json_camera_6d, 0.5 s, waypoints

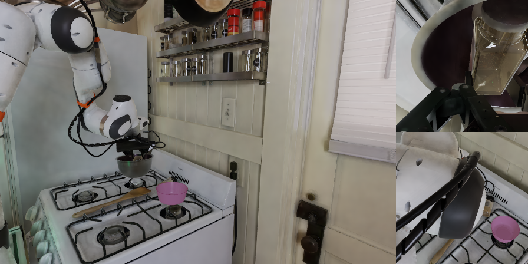R -292 122 1130, 1 74 67, -98 13 -13, 42. Camera 463, 2 -98 -18
{"arm": {"position": [-0.292, 0.122, 1.130], "rotation": [0.186, 0.660, -0.728, -0.983, 0.131, -0.132], "gripper": 0.042}}

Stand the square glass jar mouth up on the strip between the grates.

{"arm": {"position": [-0.293, 0.046, 1.107], "rotation": [0.183, 0.665, -0.724, -0.983, 0.138, -0.122], "gripper": 0.002}}
